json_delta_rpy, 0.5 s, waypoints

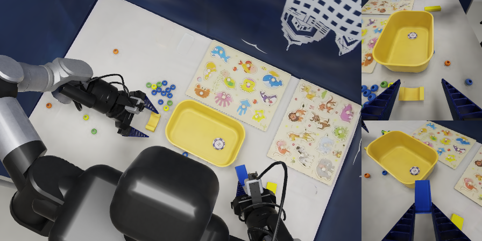R 240 -183 115, 58 47 -66, 62 -79 -1, 30. L 295 148 90, 3 -82 -57, -100 -4 0, 79. Camera 36 -67 1397, 23 10 -97, 40 -92 0

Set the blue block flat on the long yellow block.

{"right": {"position": {"x": -8.9, "y": -77.7, "z": -39.4}, "rotation": {"roll": -0.3, "pitch": -0.1, "yaw": -12.4}, "grip": 0.18}, "left": {"position": {"x": 17.1, "y": 34.0, "z": -31.7}, "rotation": {"roll": 0.1, "pitch": -0.2, "yaw": 0.4}}}
